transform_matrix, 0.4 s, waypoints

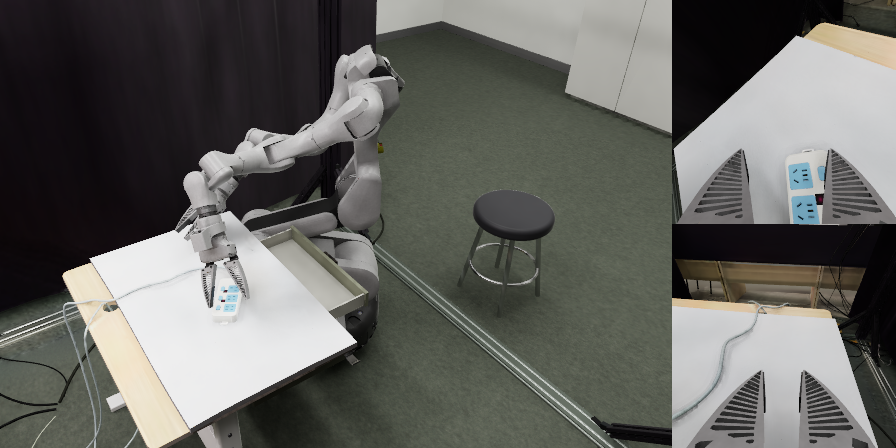R 351 273 70, 65 50 -56, 62 -78 2, 47. L 176 621 77, -21 58 -79, 93 -14 -34, 105. Base. Camera -52 1885 1187, -5 -82 -56, -100 6 0
right matrix: 0.434 0.621 0.653 0.351 0.362 -0.784 0.504 0.273 0.825 0.018 -0.565 0.070; gripper: 0.047
left matrix: 0.308 0.929 -0.206 0.176 0.803 -0.137 0.580 0.621 0.511 -0.344 -0.788 0.077; gripper: 0.105
base: 0.000 0.000 0.000

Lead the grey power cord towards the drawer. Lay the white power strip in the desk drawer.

right matrix: 0.417 0.697 0.584 0.319 0.402 -0.718 0.569 0.348 0.815 -0.002 -0.579 0.055
left matrix: 0.124 0.984 -0.130 0.187 0.975 -0.097 0.199 0.580 0.183 -0.151 -0.971 0.077
